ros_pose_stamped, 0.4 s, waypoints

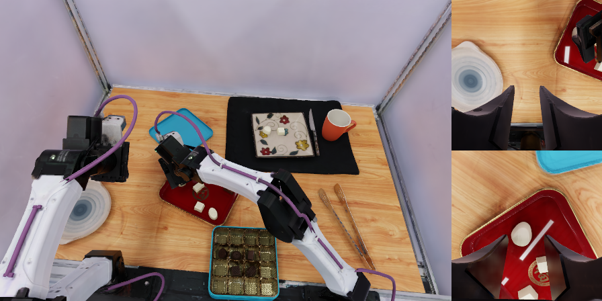R 325 180 37, 47 33 -82, 59 -81 1, 51. L 239 316 193, 58 0 -81, 0 -100 0, 34. Camera -110 20 847, 56 2 -83, 8 -100 3
right_pose: {position: {x: 0.3250, y: 0.1799, z: 0.0370}, orientation: {x: -0.906, y: -0.297, z: -0.287, w: 0.091}}
right_gripper: {position: 0.0509}
left_pose: {position: {x: 0.2388, y: 0.3163, z: 0.1927}, orientation: {x: 0.952, y: 0.000, z: 0.305, w: 0.002}}
left_gripper: {position: 0.0341}

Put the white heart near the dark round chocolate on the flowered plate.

right_pose: {position: {x: 0.3193, y: 0.1835, z: 0.0200}, orientation: {x: -0.901, y: -0.317, z: -0.280, w: 0.097}}
right_gripper: {position: 0.0518}
left_pose: {position: {x: 0.2389, y: 0.3164, z: 0.1928}, orientation: {x: 0.952, y: 0.000, z: 0.306, w: 0.002}}
left_gripper: {position: 0.0334}
